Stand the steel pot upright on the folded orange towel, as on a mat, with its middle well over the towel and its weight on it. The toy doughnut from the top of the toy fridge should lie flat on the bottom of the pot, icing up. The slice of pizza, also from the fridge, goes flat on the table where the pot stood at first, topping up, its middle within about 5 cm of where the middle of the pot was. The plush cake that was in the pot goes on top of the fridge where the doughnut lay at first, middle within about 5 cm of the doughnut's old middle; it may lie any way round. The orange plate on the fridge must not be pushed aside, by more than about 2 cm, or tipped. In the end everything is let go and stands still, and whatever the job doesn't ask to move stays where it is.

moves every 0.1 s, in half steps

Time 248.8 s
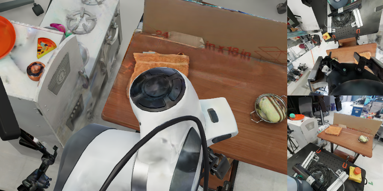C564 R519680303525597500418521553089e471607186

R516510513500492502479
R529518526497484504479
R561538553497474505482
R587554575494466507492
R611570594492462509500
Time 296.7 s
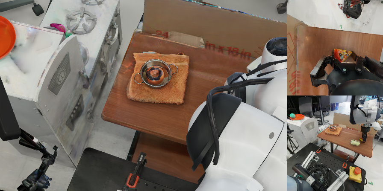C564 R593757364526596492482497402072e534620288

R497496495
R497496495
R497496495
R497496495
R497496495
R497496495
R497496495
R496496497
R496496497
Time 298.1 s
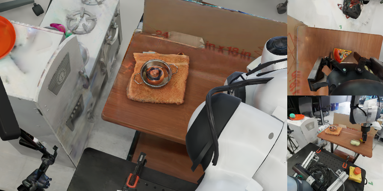C564 R592756363526596492481497402089e533619287

R498456498
R477420485501500504491
R455394472501500506491
R410396443503500513493
R376406420505500517500
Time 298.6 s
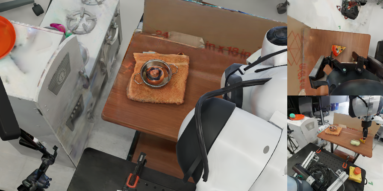C564 R587743360526596492480497402080e528610281

R364436407504500521500
R367458403503500523500
R399492424504498521500
R429516447504498519500
R464520474507498514500
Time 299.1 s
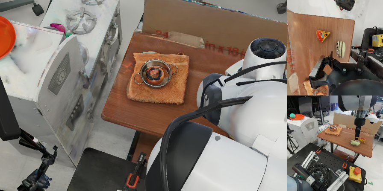C564 R566738345516598490479494403080e519599269

R487518495508498510500
R498508510509498508500
R503502517507496506500
R502500519507496506500
R502498521507496506500
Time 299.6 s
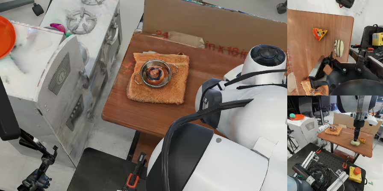C564 R565739344513599491479494402080e520598268

R503500517507498504500
R503500513
R504502509
R501504504
R500504502
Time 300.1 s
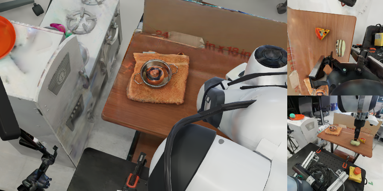C564 R565739345512599494480497402080e520598268

R500504502
R500504502
R500504502
R500504502
R502504502
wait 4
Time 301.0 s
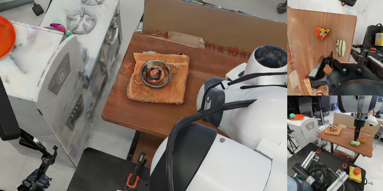C564 R565740345512599494480497402080e520599268

hold
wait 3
R505516497
R509534498
R513550497500504500500
R515562497
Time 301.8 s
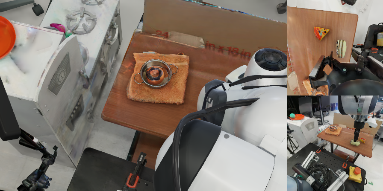C564 R566743345511599494479497402080e522600270

R515560499
R512554500
R510542502
R507530504
R507518504
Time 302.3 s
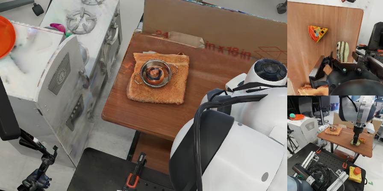C564 R566752345510599494478496402080e526604274

R505508503
R506502501
R506498501
R506498499
R504498499
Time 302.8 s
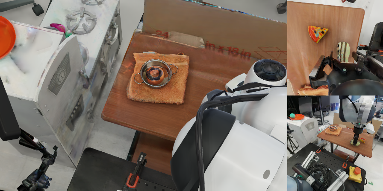C564 R567753345511599494478497402080e527605275

R502498498499500496460
R500498500498500498460
R500498500498500498460
R500498498500500500460
R500498498500500500460
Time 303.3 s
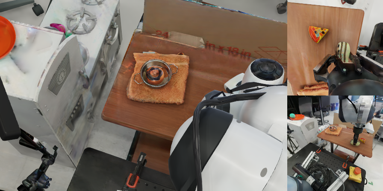C564 R567753345512599494478496402044e526605275

R500498498500500500460
R500498498500500500460
R500498498500500500460
R500478498500500500460
R500456498
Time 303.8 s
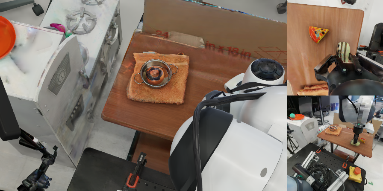C564 R567753346512599494478497402041e526604275

R474422505500504500490
R447394508498508502490
R394388517497516504490
R352396523497520504490
R322416523497524504490
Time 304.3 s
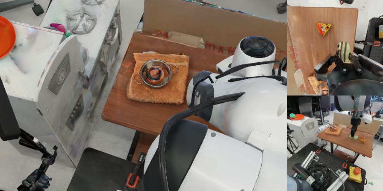C564 R556738352513599494472498404041e518599270

R310434520497526504490
R310446519497528504490
R317452518497530504490
R323454519498532502490
R324454521498534502490
